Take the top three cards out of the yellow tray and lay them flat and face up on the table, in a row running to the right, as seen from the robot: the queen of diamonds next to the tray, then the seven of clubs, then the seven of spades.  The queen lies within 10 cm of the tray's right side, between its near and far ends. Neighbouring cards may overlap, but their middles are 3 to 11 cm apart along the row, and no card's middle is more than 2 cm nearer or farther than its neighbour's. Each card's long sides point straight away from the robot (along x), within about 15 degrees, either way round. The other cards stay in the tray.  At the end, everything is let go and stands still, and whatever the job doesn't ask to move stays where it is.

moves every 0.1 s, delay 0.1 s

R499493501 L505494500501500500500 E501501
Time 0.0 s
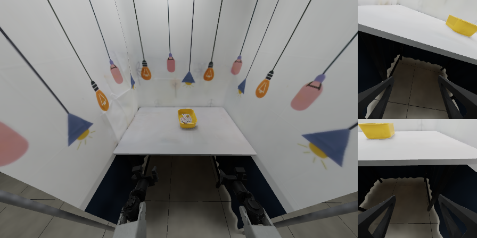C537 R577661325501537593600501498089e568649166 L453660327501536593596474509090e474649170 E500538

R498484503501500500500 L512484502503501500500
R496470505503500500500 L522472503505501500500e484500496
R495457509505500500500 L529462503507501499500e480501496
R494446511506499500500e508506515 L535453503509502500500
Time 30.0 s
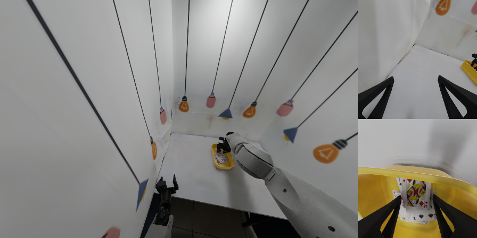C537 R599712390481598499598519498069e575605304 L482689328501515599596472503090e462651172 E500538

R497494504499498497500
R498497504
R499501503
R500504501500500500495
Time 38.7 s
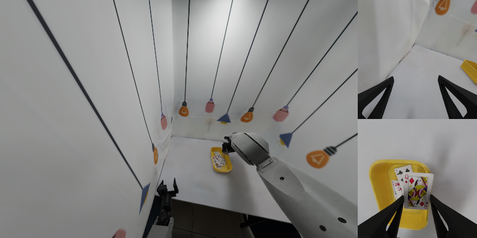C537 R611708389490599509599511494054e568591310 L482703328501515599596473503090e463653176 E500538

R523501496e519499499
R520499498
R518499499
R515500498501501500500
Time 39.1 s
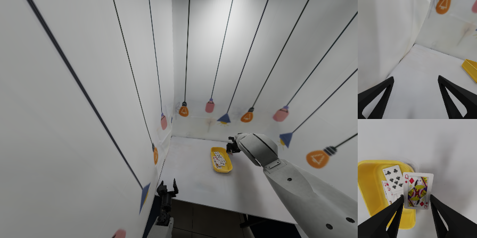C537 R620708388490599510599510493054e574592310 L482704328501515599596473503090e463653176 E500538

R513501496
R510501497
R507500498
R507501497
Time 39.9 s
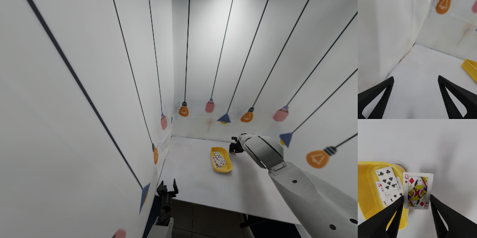C537 R627708388490599512599511492054e580593309 L482704328501515599596473503090e463653176 E500538

R502501497
hold
hold
hold
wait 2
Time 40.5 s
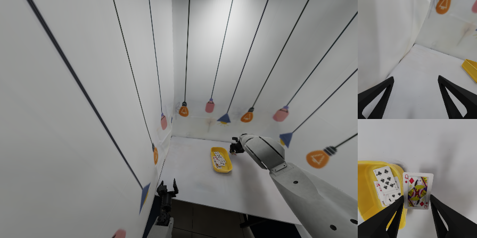C537 R628708388490599511599511492054e580594308 L482704328501515599596473503090e463653176 E500538

R500498499
R500498500
R500497500
R501497500
R500497501
R500498500
R503498494500501499500
R507498487499501498500
R513498475497502496500
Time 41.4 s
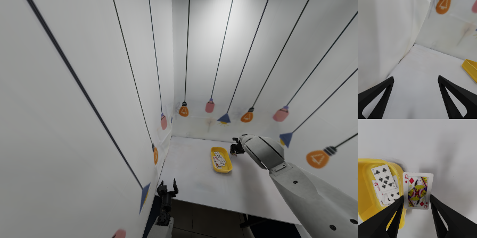C537 R629709385491599511599510491054e580594308 L482704328501515599596473503090e463652176 E500538

R513495472497502495500
R507494481498502497500 L500497500
R507497482499502497500 L501494501
R509503476499502497500 L500494501
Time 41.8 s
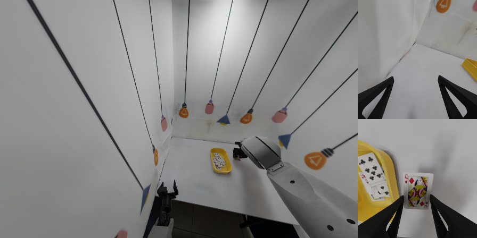C537 R634714377497600507599504489054e578595308 L482710328501515599596473503090e463654178 E500538

R507518478498502498500
R504527486
R502523493 L500504499
R503521493 L500505499
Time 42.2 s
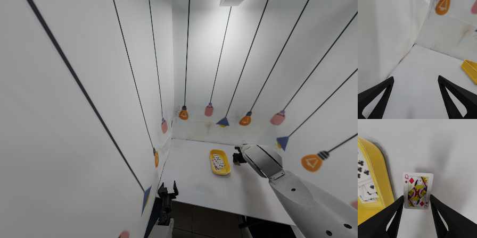C537 R635726372499600506599501488054e582604303 L482714328501515599596473503090e464654180 E500538

R502518497 L500504499
R500515502
R501512499
R502511496 L500498501
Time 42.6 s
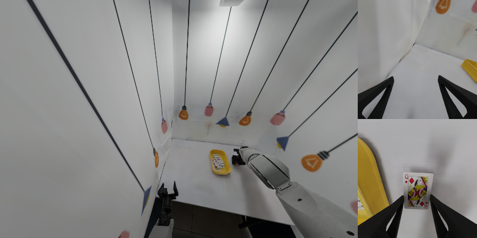C537 R635733372499600506599501488054e589612297 L482715328501515599596473503090e464654180 E500538

R502510496 L500498500
R502508497
R503508496e516515484
R504508495
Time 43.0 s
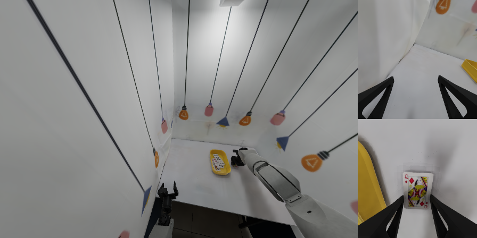C537 R635737372499600506599502488054e596619289 L482715328501515599596473503090e464654180 E500538

R502508499
R500506503 L500503499
R499504503 L500505498
R498502503 L500502499
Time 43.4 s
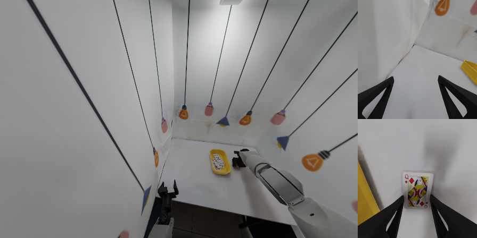C537 R636738370500600505599501487054e598620288 L482712329501514599596473503090e464654180 E500538

R499502502
R499501502
R499501502
R499502501
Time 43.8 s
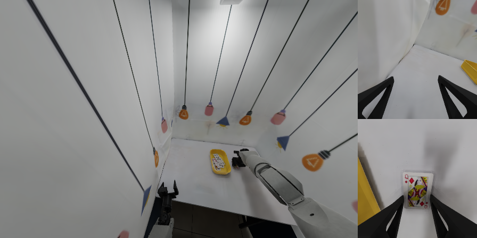C537 R636738370500600506599501487054e598621288 L482712328501515599596473503090e464654180 E500538

R500502500
R500502500
R500502500 L500502500
R500502500 L500502500
R500502501 L500502500
R500502501 L500502500
R500502500 L500502500
R500502500 L500502500
R500503500500500500520 L500502500
R500503500500500500520 L500502500
R500502500500500500513 L500502500
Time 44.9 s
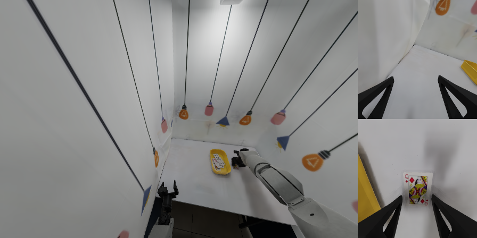C537 R636737371499600506599501487066e598620288 L482712328501515599596473503090e464654179 E500538

L500502500
R500502500 L500502500
R500503500 L500502500
R500502500 L500502500
R500494500 L500502500
R500486500 L500502500
R500469500e586501452 Le500502500
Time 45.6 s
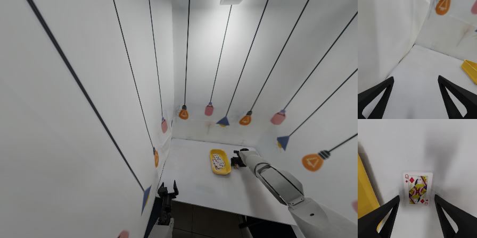C537 R636737371499600506599501487073e599621287 L482714328501515599596473503090e464654180 E500538

R500456500e611488449 L500495502e500505497
R498444494498498500500e627469452 L500496503e500509497
R496436478495497500500e627448459 L500507499
R480442474492495500495e606443472 L500507498
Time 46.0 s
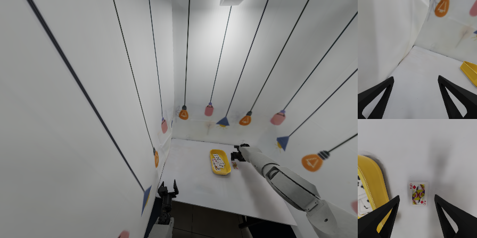C537 R637726380502599513599500486073e611619282 L482712329501514599596473503090e464654180 E500538

R462450475491494501495e583444484 L500503499
R462464471490494501495e563451491
R454480477491493500495e536464501
R456490489493493498495e512478510
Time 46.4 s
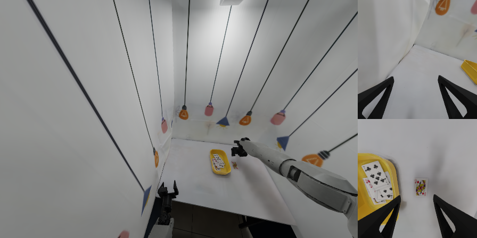C537 R631712381503599511599498490066e627608280 L482713328501515599596473503090e464654180 E500538

R459493509497493497495e491491518
R472495516501495498495
R472498518501496498495
R474501516500496497495
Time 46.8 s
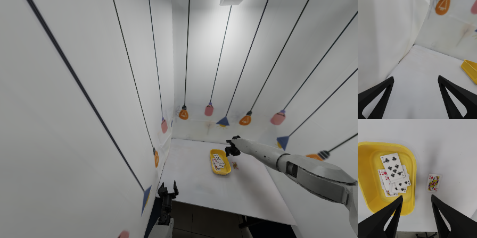C537 R616710382504600507600496498058e626604284 L482713328501515599596473503090e464654180 E500538

R480502514500496496495
R479505514501496498495
R481507514501497499495
R489507510501498498495
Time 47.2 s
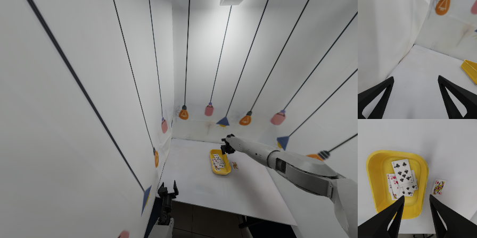C537 R609711386507599507600492502051e619604289 L482713328501515599596473503090e464654180 E500538

R495511506500499498495 L500502500
R499512505501500499495 L500502500
R504513504501501499495 L500502500
R502511503500500500495
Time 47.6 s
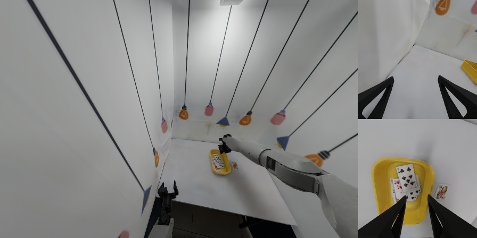C537 R606714390508599509600492503043e613606292 L482713328501515599596473503090e464654180 E500538

R503510500500500499495 L500502500
R501510499500500499495e495510499 L500502500
R499511500500500500495 L500502500
R500513500500500500495 L500502500
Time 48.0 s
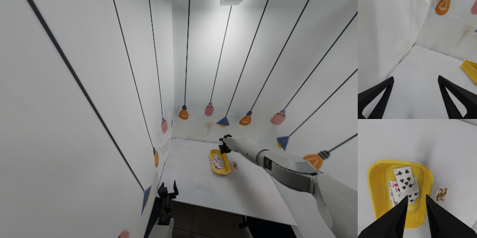C537 R607716391508599509600492502036e610607292 L482713328501515599596473503090e464654180 E500538

R501511499500500499495 L500502500
R501507499500500499495 L500502500
R501504499500500499495 L500502500
R502503499500500499495 L500502500
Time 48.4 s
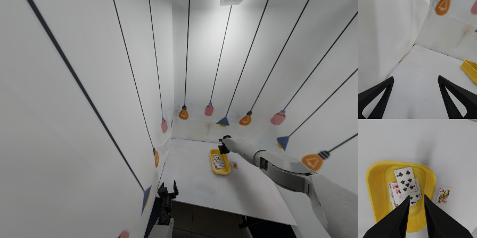C537 R606718391508599509600492502028e607609292 L482713328501515599596473503090e464654180 E500538

R502504499500500500495 L500502500
R502504499500499500495 L500503500
R501503499500499500495 L500503500
R502503499499500499495 L500503500
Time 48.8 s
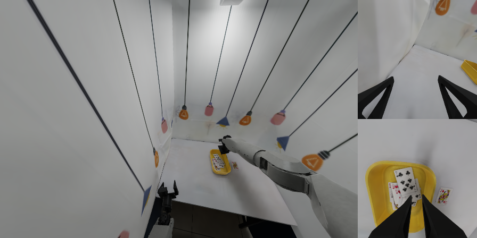C537 R606718391508599509600492503020e607609292 L482713328501515599596473503090e464654180 E500538

R501502500500500500495 L500502500
R500502500500500500495e503504499
R499502499500500500495 L500502500
R499503499500500500495 L500503500
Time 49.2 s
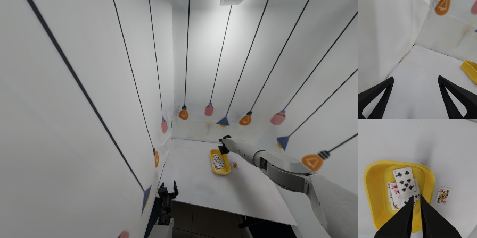C537 R607718391508599509600491503013e607609292 L482713328501515599596473503090e464654180 E500538

R499503499500500500495 L500502500
R500502501500500500495
R501502501500500500495
L500502500
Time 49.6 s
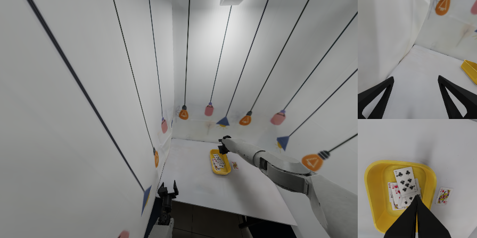C537 R606718391508599509600491503000e607609292 L482713328501515599596473503090e464654180 E500538

L500502500
L500502500
R500502500500500500508 L500502500
R497502498499500503540 L500503500
R493502496499499505540 L500502500
R488502493498498509540
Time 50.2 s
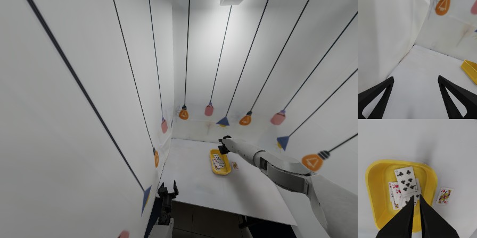C537 R605718390506599509600494503021e607609292 L482713328501515599596473503090e464654180 E500538

R484501491498498513540 L500502500
R488502492498498512530 L500502500
R491504493498498510515 L500502500
R496515499497497507500 L500502500
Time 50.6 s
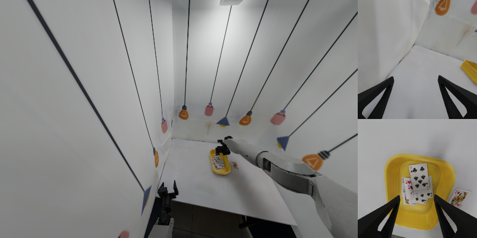C537 R599719387489599506599511506071e609610291 L482713328501515599596473503090e464654180 E500538

R500523504496497505500 L500502500
R497519507498497501500e449525512 L500502500
R488518510498496502500e443532511 L500504500
R488520506498497504500 L500505499
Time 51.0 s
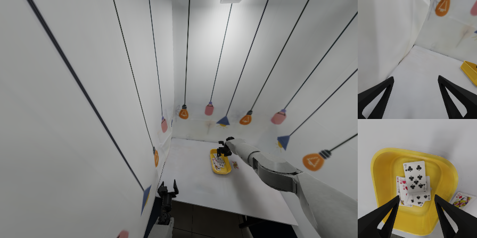C537 R601722387483599502598517509072e598613294 L482710329501515599596472503090e464654178 E500538

R498522505498497501500e475530507 L500503499
R498517506 L500503500
R504514506499500500500 L500503500
R505510507
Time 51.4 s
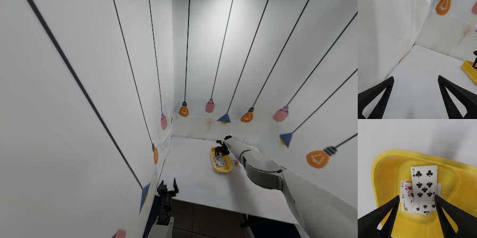C537 R597720388480598498597520512072e588613296 L482703328501515599596472503090e463653176 E500538

R504509507 L500498500
R501510504 L500497500
R499508503 L500497500
R500507503500499501495 L500497500
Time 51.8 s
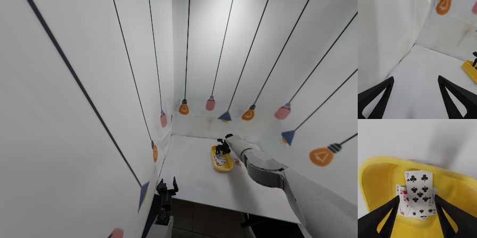C537 R599717389480598499597520511072e589612297 L481698329501515599596472503090e463652174 E500538

R500507504500499501495 L500498500
R501506504 L501498500
R502504502e495507502 L500502499
R500502501e495504501
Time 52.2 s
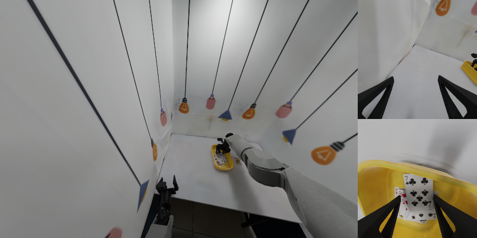C537 R599715390480598498597520512068e590611297 L482693329501514599596472503090e463652173 E500538

R499502501
R500504498
R500505497
R500503499
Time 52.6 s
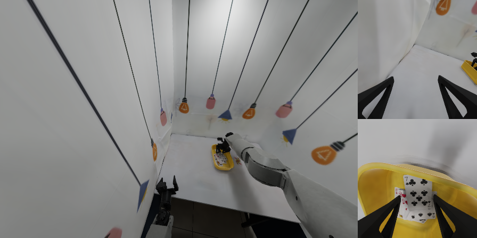C537 R599715391480598498597520513068e589611298 L482693328501515599596472503090e463652173 E500538

hold
hold
R501502500
R500502500 L500502500
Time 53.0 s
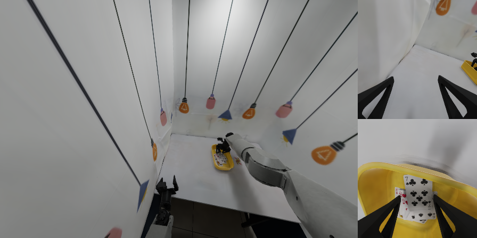C537 R598715391479598499597521512068e589611298 L482693328501515599596472503090e463652173 E500538

R500502500
R500502500 L500502500
R500502500 L500502500
R500502500 L500502500
R500503499 L500502500
R500504500 L500502500
R500505500 L500502500
R500505501500500499506 L500502500
R500505501500500500506 L500503500
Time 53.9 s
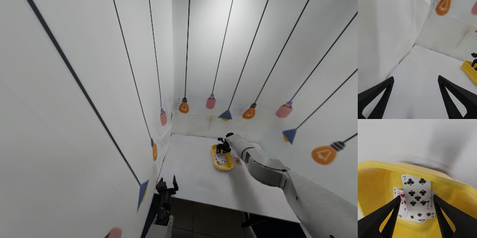C537 R599715390480598498597520512068e589611298 L482692328501515599596472503090e463651172 E500538

R499503502 L500503500
R499503502 L500502500
R500502501 L500502500
R501502501
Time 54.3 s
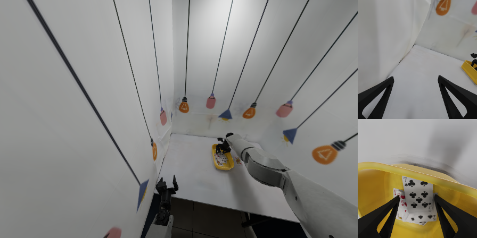C537 R599715390479598498597521512072e588611298 L481692328501515599596472503090e463651172 E500538

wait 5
L500502500
R500501500 L500502500
R500500499 L500502500
R500499499 L500502500
R499498499e468502506
R499497500500500500495e467502506
R497499501500500499495e474502505
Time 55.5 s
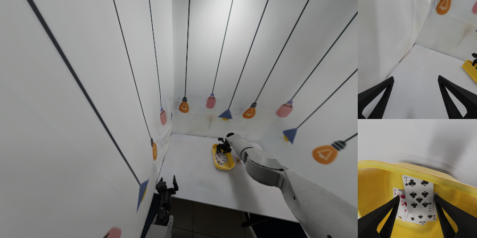C537 R601715389480598498597520512072e586611298 L481692328501515599596472503090e463651172 E500538

R489499503
R493500502e495503500
R502501499e496505499
R502501499
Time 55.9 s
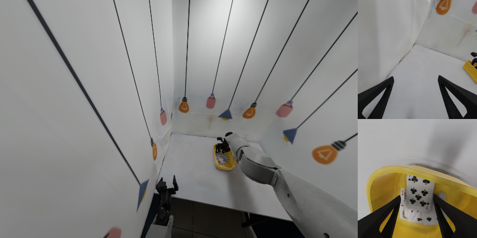C537 R598714390480598498597520513068e581610300 L481692328501515599596472503090e463651172 E500538

hold
hold
hold
hold
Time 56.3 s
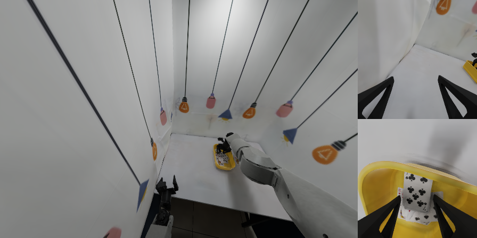C537 R599714390480598498597520512068e581611299 L481692328501515599596472503090e463651172 E500538

hold
hold
hold
hold
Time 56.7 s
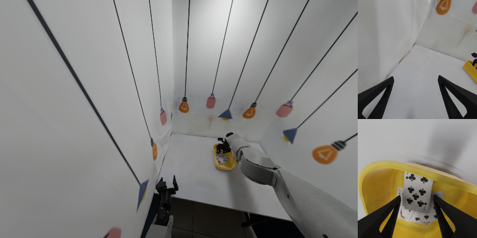C537 R599714390480598498597520512068e581611299 L481692328501515599596472503090e463651172 E500538

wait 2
R501500501499501498506
R500500501498501496506
R498499502498501496500
R499498502498501496500
R502498502498502495500
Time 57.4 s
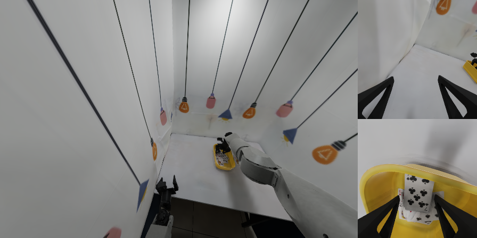C537 R599714390483599496598517510072e580610300 L481691328501515599596472503090e463652172 E500538

R494499505498502495500 L500504500
R493501504498501496500 L500507499
R496502504498501495500 L500504499
R496501503498502496500
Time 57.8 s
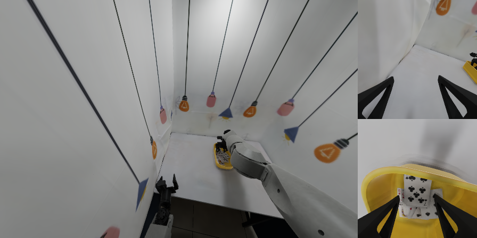C537 R598709390489599494599511509072e569605304 L481688329501515599596472503090e462651171 E500538

R503501503498502494500
R499500504498502496500e486488516
R502500504497502494500e486489517
R498500504497502496500e485489517 Le502531494
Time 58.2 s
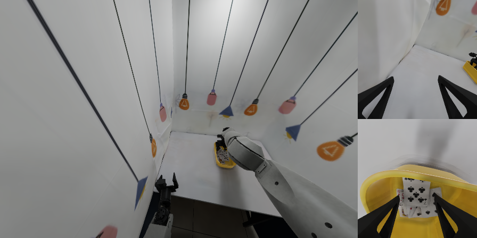C537 R599703390495600492600505506072e564596308 L481683329501515599596472503090e462651170 E500538

R499498505497502495500e483491516 Le502537493
R499501507499501496500e492495511 L500502500e502529495
R499505506e496502509 L500503499e502530495
R502508504499501499495
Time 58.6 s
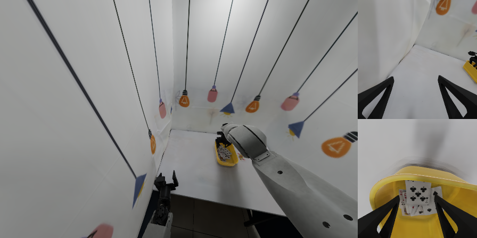C537 R597693392500599490600501505072e561581313 L481674329501515599596473503090e462649169 E500538

R503509501499501499495
R503507499 L500496500
R505504500 L500494500
R505502500 L500495500
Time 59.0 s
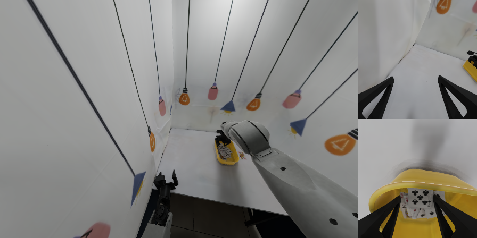C537 R596691392499599490600501505067e561577314 L481671329501515599596473503090e462650168 E500538

R504502500
R504501501
R504502500e498506499
R503502500e498506499
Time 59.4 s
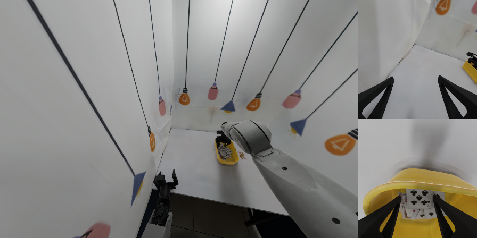C537 R597692392500599490600500505067e562577315 L481670328501515599596473503090e463650168 E500538

R500502500
R498503500
R500502500 L500502500
R500502500 L500502500
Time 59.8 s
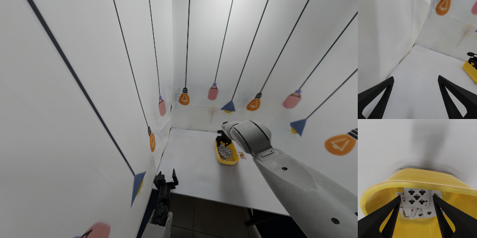C537 R598691392500599490600500504067e563577315 L481670329501515599596473503090e463650168 E500538

L500502500
L500502500
R501502500 L500502500
R501502500 L500502500
R500502500e497505499 L500502500
